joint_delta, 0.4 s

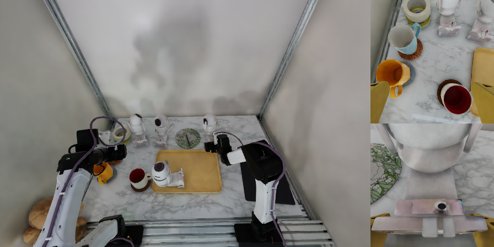R joints 18 115 52 31 5 3, 482 -174 36, 82 16 -55, 19 -98 1, 87. L joints 10 60 66 -56 0 1, 277 346 255, 64 9 -77, 14 -99 1, 92. Camera -116 -2 841, 69 1 -72, -1 -100 -2

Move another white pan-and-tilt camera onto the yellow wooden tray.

R500500500500500500459 L494495495503498495501
